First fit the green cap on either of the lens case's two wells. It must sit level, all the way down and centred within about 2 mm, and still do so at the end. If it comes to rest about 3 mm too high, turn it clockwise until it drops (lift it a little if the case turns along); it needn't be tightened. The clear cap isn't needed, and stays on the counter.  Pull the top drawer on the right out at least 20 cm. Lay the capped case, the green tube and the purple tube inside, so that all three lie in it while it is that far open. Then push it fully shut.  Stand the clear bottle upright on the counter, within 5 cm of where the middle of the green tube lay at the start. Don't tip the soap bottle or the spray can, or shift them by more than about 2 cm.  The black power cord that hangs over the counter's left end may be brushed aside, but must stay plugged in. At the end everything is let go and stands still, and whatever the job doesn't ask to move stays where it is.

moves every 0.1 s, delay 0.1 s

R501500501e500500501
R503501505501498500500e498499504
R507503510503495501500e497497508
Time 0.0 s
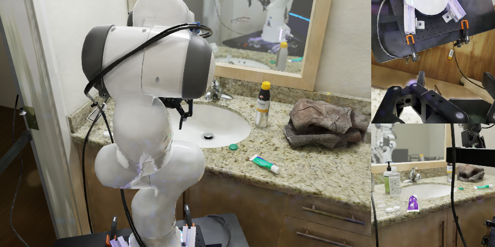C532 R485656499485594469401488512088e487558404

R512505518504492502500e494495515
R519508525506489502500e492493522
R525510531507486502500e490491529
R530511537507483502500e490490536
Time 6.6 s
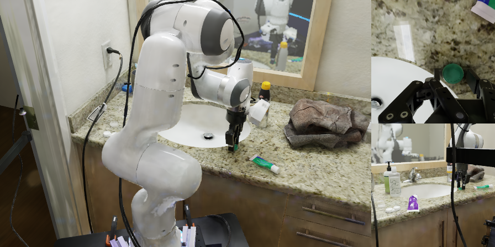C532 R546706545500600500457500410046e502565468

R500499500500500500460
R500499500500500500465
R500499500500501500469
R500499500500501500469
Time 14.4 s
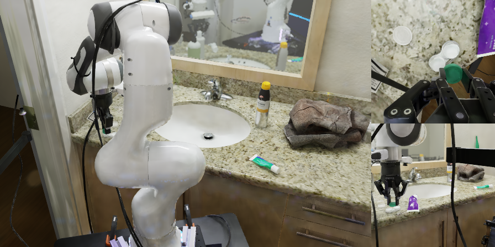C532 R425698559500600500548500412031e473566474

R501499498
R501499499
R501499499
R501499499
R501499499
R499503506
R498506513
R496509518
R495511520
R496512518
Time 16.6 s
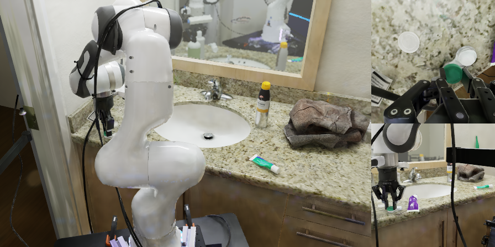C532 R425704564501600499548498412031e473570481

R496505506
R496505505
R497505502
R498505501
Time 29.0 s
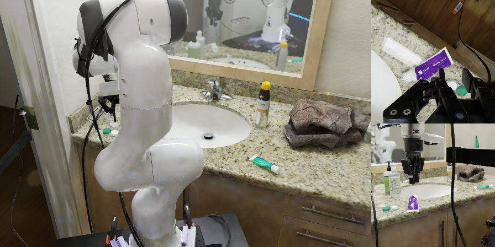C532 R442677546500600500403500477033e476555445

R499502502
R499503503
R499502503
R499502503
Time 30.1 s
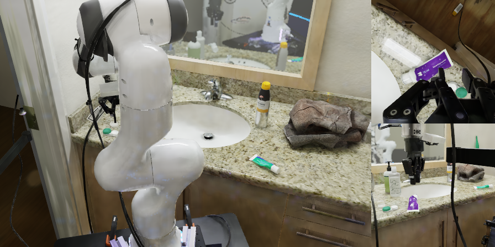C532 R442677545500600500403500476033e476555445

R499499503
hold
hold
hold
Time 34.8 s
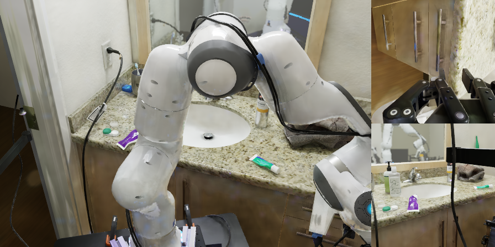C532 R616692450525570567524429566033e518562424

R498500500
R498500500
R498500500
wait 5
R503511507504500499500
R506524514507500498500
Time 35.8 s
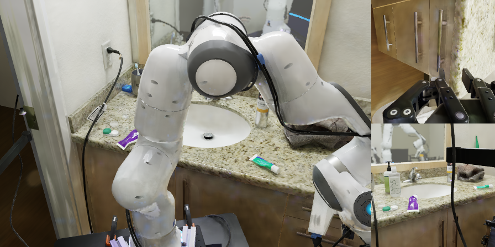C532 R615692450525570566525429566033e518563424

R508534519509499497500
R511543521510499496500
R515546522511498495500
R519545521512498494500
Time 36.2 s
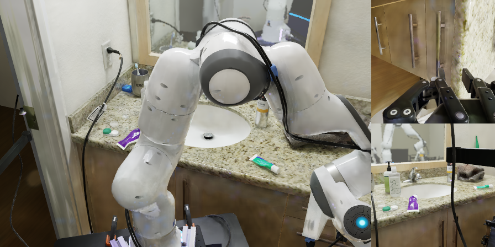C532 R615700455527565571525424560033e524567423

R522544524512498494500
R523542526512498494500
R524540527512498494500
R524537531510498494500
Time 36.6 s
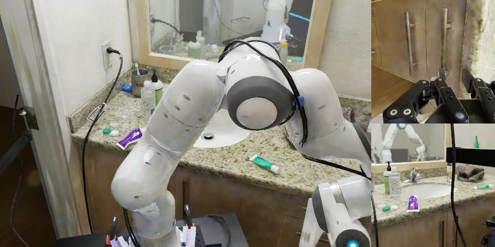C532 R618713462529558577522418553033e536576419

R525535534509498494500
R525533535507499495500
R523528533505499496500
R521525530503499497500
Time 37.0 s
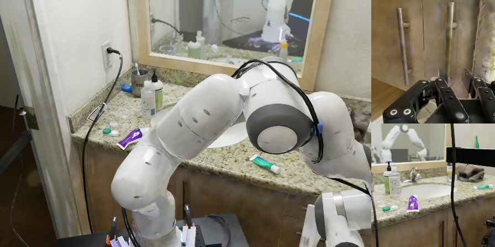C532 R622722471530551581520414547033e545586417

R519522526501498497500
R518520524500498497500
R515516516499499497500
R512513509
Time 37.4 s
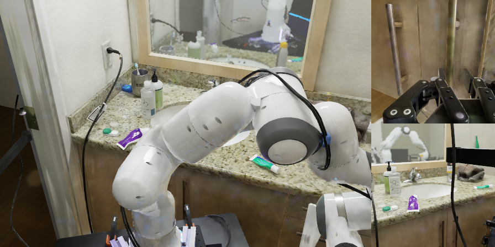C532 R625726479530548582519412544033e549592418

R509510504498499498466
R507509501498499498466
R506508501498499498469
R504507501499499498479
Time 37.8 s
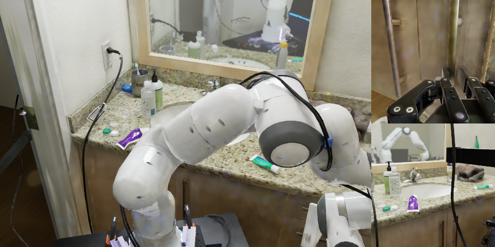C532 R627728480531548582519412545017e550594419

R504503502500499499488
R504503502500499499488
R504503502500499499488
R504503502
R504503502
R504503502
R504503502
R499503488497499500490
R493503474494499501490
R490504466493499501490
R485504453488499503490
R481504441483499506490
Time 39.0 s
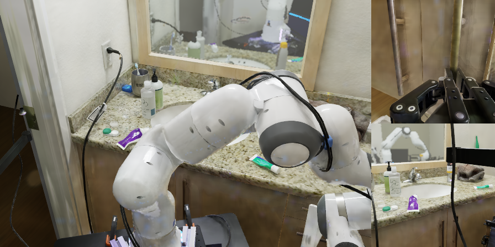C532 R626728479530549581518413546013e550593419

R478505433479500508490
R476505429477501509490
R476505429475501509490
R476506430475501509490
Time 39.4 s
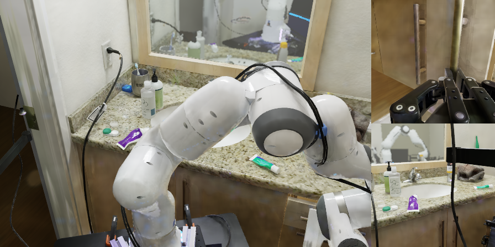C532 R623728469527559576520420556013e547588419

R476506431475501509490
R476506431475501509490
R476506431475501509490
R475506430476501509490
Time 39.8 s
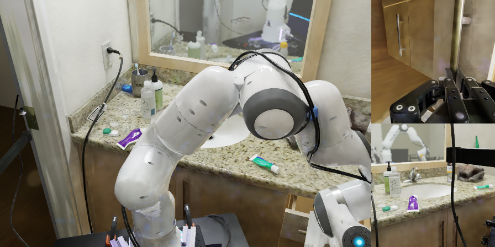C532 R617729453522576561526435571013e542581422

R475507431477501508490
R475507431480501507490
R475507431483501505490
R477507438486501504490
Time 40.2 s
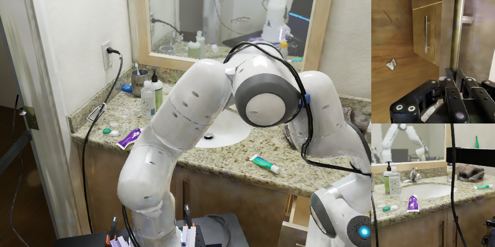C532 R613729440517585549529448580012e539577424

R482507452489501503516
R487507465491501503516
R491507476493500503516
R492505485496500503507
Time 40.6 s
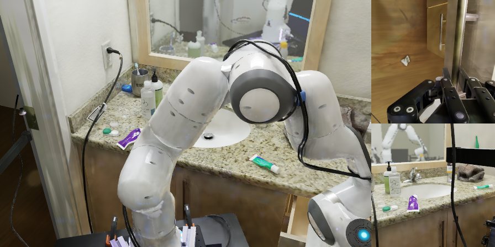C532 R609729428516590541531456584025e537576424

R493504490497500503500
R493504490497500503500
R493504491497500502500
R493504492
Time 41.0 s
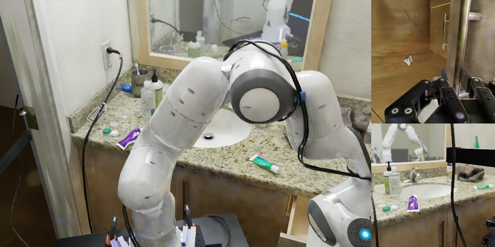C532 R609729427515591539531458585028e537576424

R493504494
R493503494
R493503495
R492489490
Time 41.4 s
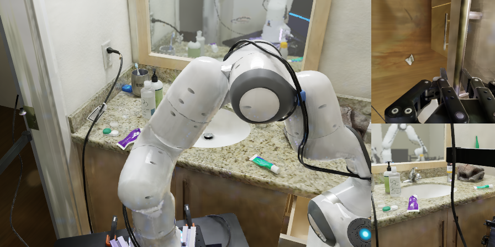C532 R609729426516591539531458585028e537576424

R490474486499499502500
R490452487493494502514
R492430493488490501514
R493415502486487501514
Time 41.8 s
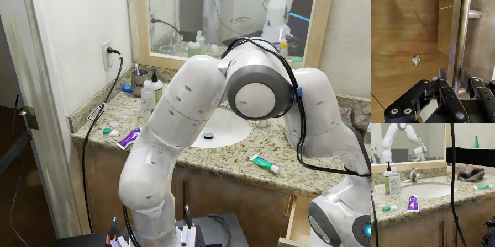C532 R608726420512594533529465589034e534573425

R492430514492491500505
R488432518492490502500
R484449515496493503500
R485458510499496503500
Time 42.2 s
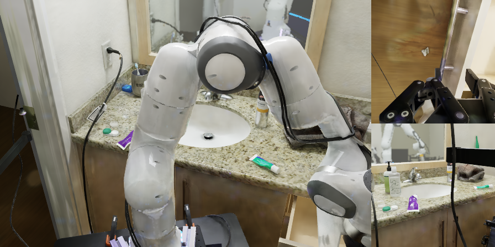C532 R610706419510598519519479596044e521564429

R486472509502498503500
R486483508503499503500
R487490509503499503500
R488493510503499503500
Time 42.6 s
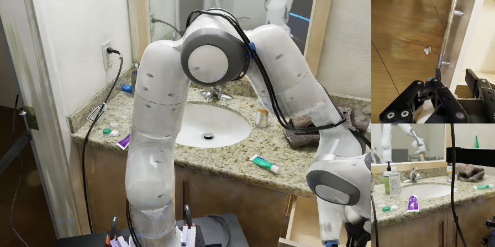C532 R609700419510598517518482597044e515561430

R489493510503499503500
R490492510503499503500
R492492508503499503500
R494493506
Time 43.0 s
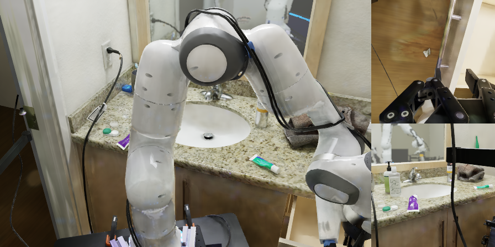C532 R607700420509598517518481597044e514560430

R497495503
R498498501
hold
R500502499
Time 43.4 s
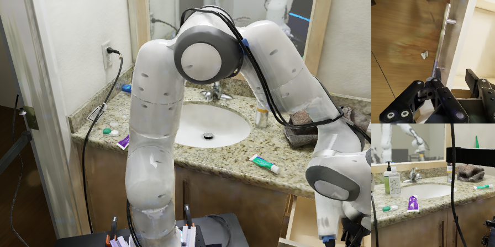C532 R606697422507598520517479596044e512559430

R501502499
R502502499
R502502499
R502501499
R502502499
R502501499
R502501499
R502501502500497499500e502501501
R503501511499491499500e502501503
R503501526498481498500e502501506
R503500544497469497500e501500510
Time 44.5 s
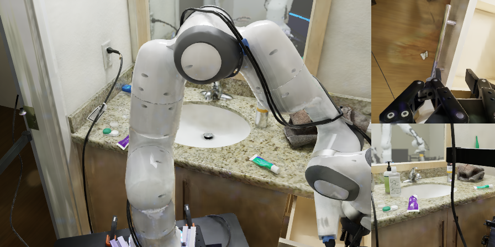C532 R606697423506598519514480597044e512559430

R502499561496458496500e500500514
R499497575496448495500e499500517
R495496584496441495500e497500519
R490494590496434494500e495499521
